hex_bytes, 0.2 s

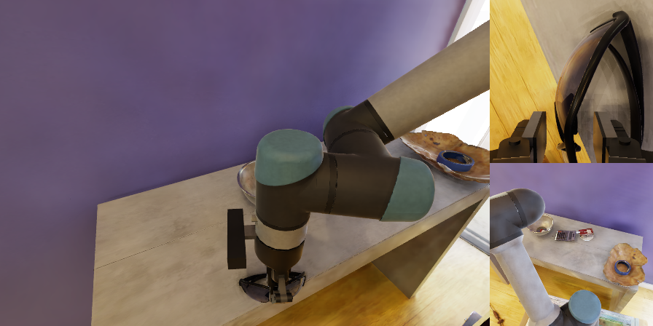R 48 433 236, 0 100 0, -5 0 100, 27. Camera 477, -1 56 83, 100 1 0

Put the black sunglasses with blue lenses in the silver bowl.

8018008127FE8087FEFFF
